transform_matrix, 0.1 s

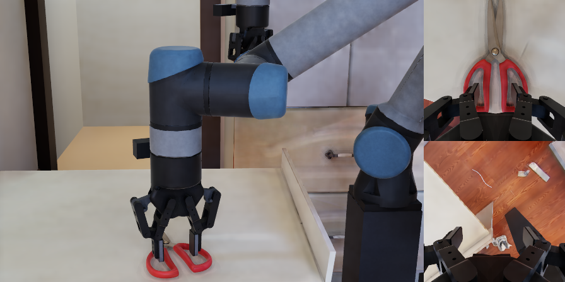R 334 -237 505, 0 -1 -100, -66 -75 0, 85. L 499 268 318, 1 0 -100, -94 -33 -1, 46. Camera 476 1057 706, -4 -96 -27, -100 4 0
right matrix: 0.750 -0.661 0.001 0.334 -0.661 -0.750 -0.007 -0.237 0.005 0.005 -1.000 0.505; gripper: 0.085
left matrix: 0.335 -0.942 0.007 0.499 -0.942 -0.335 -0.003 0.268 0.005 -0.006 -1.000 0.318; gripper: 0.046

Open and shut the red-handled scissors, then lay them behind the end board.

left matrix: 0.335 -0.942 0.002 0.499 -0.942 -0.335 -0.002 0.268 0.002 -0.002 -1.000 0.311
